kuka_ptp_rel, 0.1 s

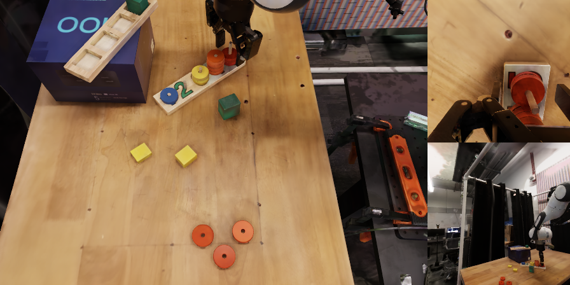R joints -5 15 -11 -125 4 140 -64, 537 -154 34, 0 0 -100, -70 71 0, 60. Camera 530 328 552, 4 -45 -89, -100 -9 0

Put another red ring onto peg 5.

PTP_REL {A1 0.52, A2 -1.78, A3 0.04, A4 -0.05, A5 -0.64, A6 -1.60, A7 1.06}
GRIP(60.2)
